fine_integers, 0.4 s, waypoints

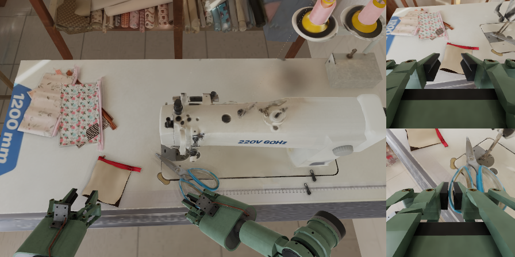R 704 -40 47, 43 48 -76, 74 -67 0, 8. L 727 220 91, 73 -13 -67, -16 -99 0, 38. Camera 586 -10 793, 40 -6 -92, -7 -100 4
70373,-4019,4696,-24802,-11072,-9077,788,72686,21960,9146,27988,-2288,12411,3807

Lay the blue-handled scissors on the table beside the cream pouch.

70523,-3230,4678,-24678,-11128,-9035,0,72742,21941,8906,27992,-2321,12340,4018
